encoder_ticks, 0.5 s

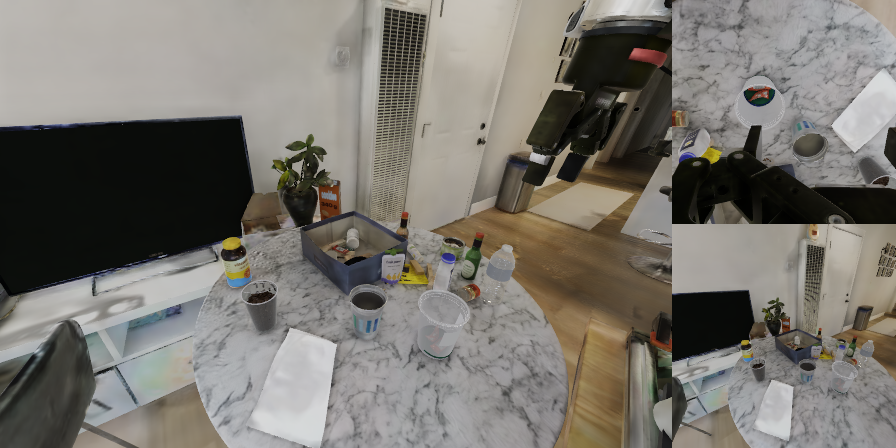R joints 6 -50 14 -143 14 102 25, 299 159 490, 9 9 -99, 19 98 10, 88. Camera 221 598 606, 68 -57 -46, -65 -76 0
2116,1482,2210,421,2211,3208,2331,88

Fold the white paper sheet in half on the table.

2127,1563,2256,436,2221,3274,2327,45
